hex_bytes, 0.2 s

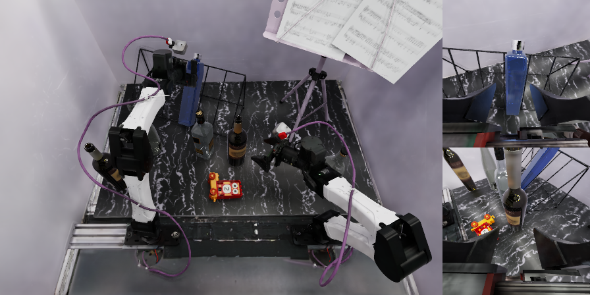R 123 762 441, -80 20 57, 58 1 82, 85. L -157 706 758, 30 42 86, 95 -3 -32, 82. Camera 944, -2 86 51, 100 2 0

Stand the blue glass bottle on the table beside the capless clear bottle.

8008008008008008000027E580D84B8087F38070AD
